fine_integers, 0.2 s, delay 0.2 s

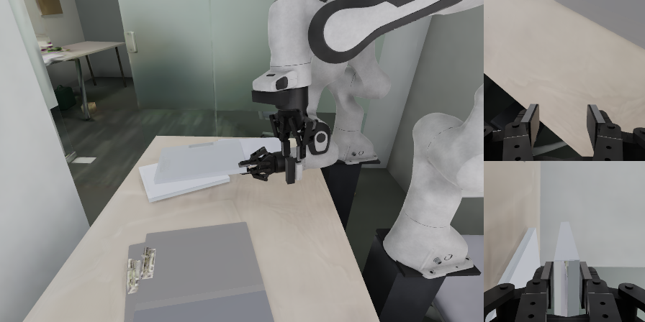R 466 11 123, 99 13 -8, 8 0 100, 19. L 359 243 311, -10 14 -99, 56 -81 -17, 40. Camera 508 851 636, -3 -86 -50, -100 4 0
46608,1094,12274,12051,13695,12704,1935,35877,24318,31060,-28393,-8947,792,3991

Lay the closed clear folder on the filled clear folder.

51531,-487,12189,12133,13237,12357,2,35884,24314,31052,-28398,-8931,802,4011
